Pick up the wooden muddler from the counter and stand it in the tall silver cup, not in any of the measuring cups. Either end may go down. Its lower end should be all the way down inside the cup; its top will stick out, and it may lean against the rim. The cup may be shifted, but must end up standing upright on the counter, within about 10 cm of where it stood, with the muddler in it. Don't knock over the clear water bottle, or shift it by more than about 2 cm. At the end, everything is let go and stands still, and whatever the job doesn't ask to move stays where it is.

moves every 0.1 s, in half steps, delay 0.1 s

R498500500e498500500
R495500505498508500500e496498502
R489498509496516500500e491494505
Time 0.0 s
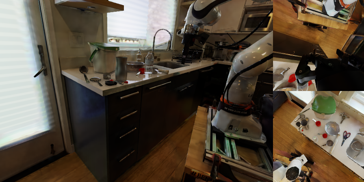C521 R573533456487597480465477409085e658445378

R482496518494528503500e483490510
R473494529490540503500e476484515
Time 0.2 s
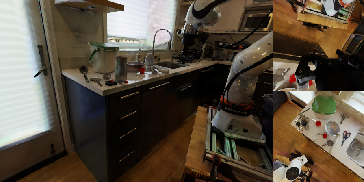C521 R573533456486597480463476410085e658445379

R469494540488550503500e466480522
R466492553484560504500e457474527
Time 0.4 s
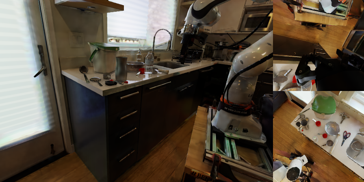C521 R571533457483596480455474415085e657445379

R463492563482570502500e448472533
R463492575480578502500e442470537
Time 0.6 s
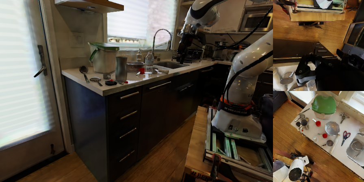C521 R569533460478595479443470423085e655443381

R460492586476584501500e437468542
R461494593474590501500e431470547
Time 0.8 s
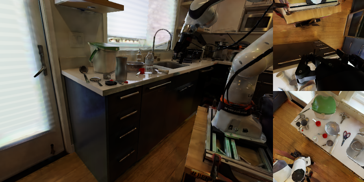C521 R566532464473594479430466437085e653442383

R462496603472596501500e428470551
R466498613470600502500e424472554
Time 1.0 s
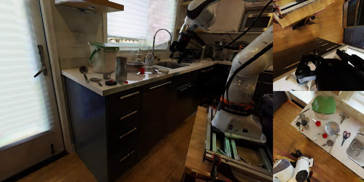C521 R563531470467592480419461457085e649440385

R470502620466604500500e422474558
R477504628464608500500e421478562
